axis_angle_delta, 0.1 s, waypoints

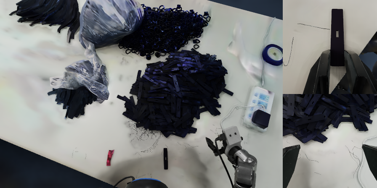R 290 -281 157, 72 29 -63, 35 -94 -2, 82. L 85 9 10, 24 -72 -65, -94 -33 1, 18. Camera 67 25 993, 44 0 -90, 1 -100 1

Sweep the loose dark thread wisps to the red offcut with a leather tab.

right position: 0.0 0.0 0.0
left position: 1.7 3.2 -0.3; rotation: 0.09 0.02 1.00 19.7; gripper: 1.3
